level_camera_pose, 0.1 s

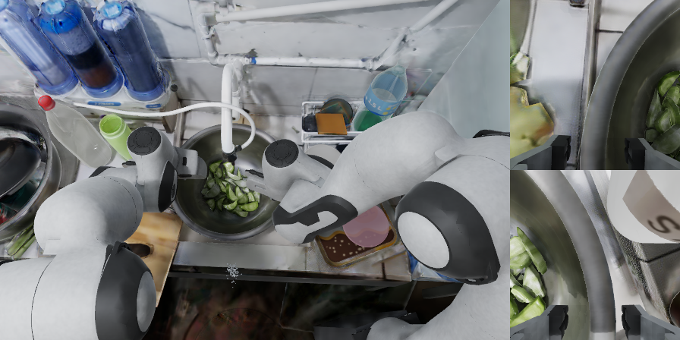R 78 973 309, 9 100 -4, 91 -10 -40, 45. L -229 969 378, -1 99 11, 100 1 -1, 44. Camera 1009, 0 93 38, 100 0 0
R520743327509600496591490460045 L443742344499599511600501499044

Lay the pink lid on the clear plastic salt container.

R520738327508600496591491459047 L443737343500599511600500500046
